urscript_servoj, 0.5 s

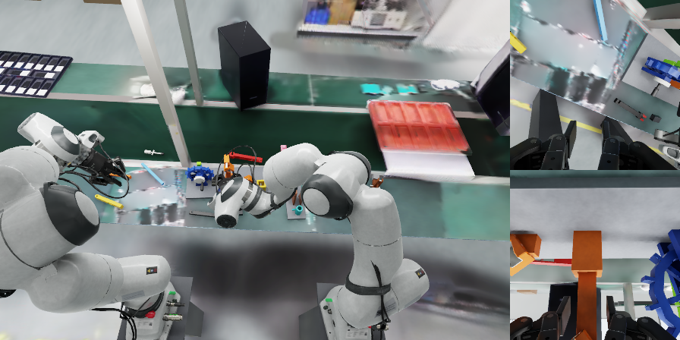R joints 26 40 27 -115 -121 125 -38, 519 126 103, 86 9 -51, -10 99 1, 43. L joints 11 -12 23 -140 -17 114 12, 369 500 261, 0 -42 -91, 50 -79 36, 32. Camera -132 6 1185, 53 0 -85, 4 -100 2
servoj([0.4620, 0.6962, 0.4763, -2.0020, -2.1049, 2.1872, -0.6694]) # right
rq_move(132) # right
servoj([0.1880, -0.2041, 0.3995, -2.4452, -0.3048, 1.9911, 0.2085]) # left
rq_move(165) # left

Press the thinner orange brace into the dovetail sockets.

servoj([0.4613, 0.6610, 0.4878, -2.0405, -2.0864, 2.1839, -0.6662]) # right
servoj([0.1779, -0.1634, 0.3587, -2.3944, -0.2071, 2.0044, -0.0050]) # left
rq_move(163) # left
